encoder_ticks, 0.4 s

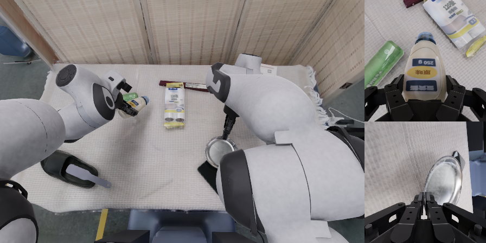R joints 23 35 -23 -106 21 100 51, 477 -192 81, -58 15 -80, -76 26 60, 4. L joints -2 13 0 -131 -31 154 18, 574 211 136, 21 -23 -95, -63 -77 5, 64. Camera 196 -31 861, 40 2 -92, 2 -100 -2
2307,2441,1788,843,2292,3184,2633,4,2020,2200,2051,555,1697,3801,2258,64

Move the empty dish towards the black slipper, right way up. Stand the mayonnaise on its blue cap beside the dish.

2343,2391,1839,734,2552,3321,2876,0,1891,2282,2126,809,2048,3332,1824,25
